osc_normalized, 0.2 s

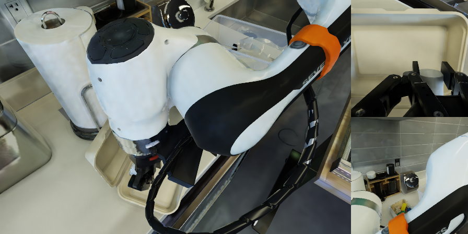R 442 615 93, -1 -1 -100, -34 94 0, 36. Camera 284 728 555, 38 -46 -80, -78 -63 0

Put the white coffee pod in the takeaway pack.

[0.017, 0.012, -0.101, 0.000, 0.000, 0.000, 0.99]
